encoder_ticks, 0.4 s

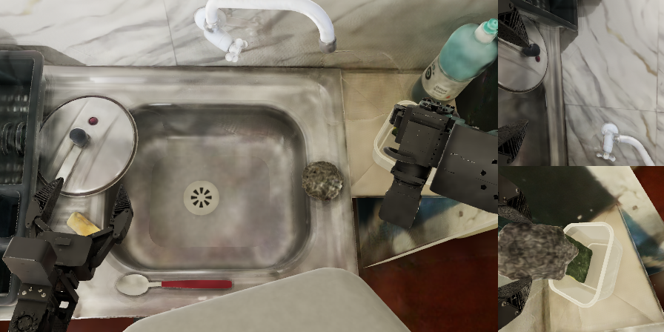R joints -95 -66 110 -126 50 0 89, 459 -338 293, 46 -46 -76, 44 86 -26, 73. L joints 47 8 8 -148 10 25 -4, 369 232 269, 94 -13 -30, -14 -99 0, 92. Camera 150 15 992, 31 -5 -95, -2 -100 4
963,1296,3296,610,2613,2046,3064,73,2583,2142,2133,360,2161,2330,2001,92

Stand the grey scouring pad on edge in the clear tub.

944,1281,3323,601,2641,2027,3052,66,2583,2142,2133,360,2161,2330,2001,92
